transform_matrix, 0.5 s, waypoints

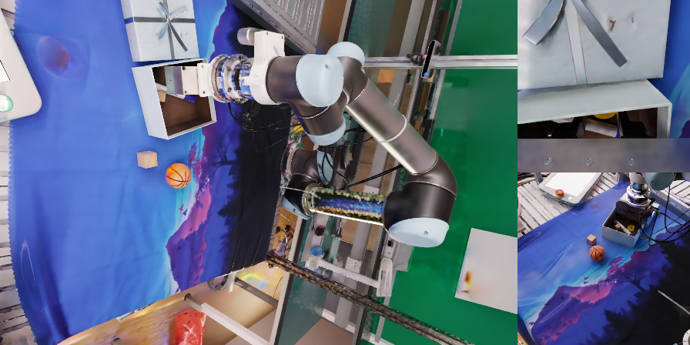R 580 -161 18, 0 0 -100, -96 -27 0, 35. Camera 991 -52 579, -81 11 -58, -59 -17 79
matrix: 0.271 -0.963 0.001 0.580 -0.963 -0.271 -0.001 -0.161 0.001 0.000 -1.000 0.018; gripper: 0.035

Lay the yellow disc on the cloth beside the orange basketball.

matrix: 0.270 -0.963 -0.003 0.583 -0.963 -0.269 -0.005 -0.148 0.004 0.004 -1.000 0.115; gripper: 0.027
